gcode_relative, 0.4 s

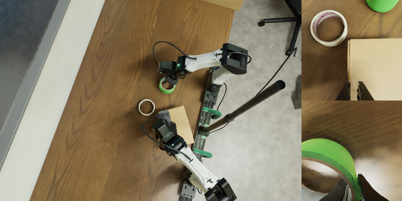R 239 -234 40, 15 -6 -99, -30 -95 2, 10. L 216 39 133, 25 -51 -83, -89 -45 1, 10. Camera 231 225 1322, 6 -23 -97, -96 -27 0

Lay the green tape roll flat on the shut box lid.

T1 G91 G1 X-8.7 Y15.0 Z45.4 A0.2 B0.2 C0.6 S0.0
T2 G91 G1 X39.4 Y-10.8 Z-3.5 A3.8 B1.5 C-1.1 S20.4
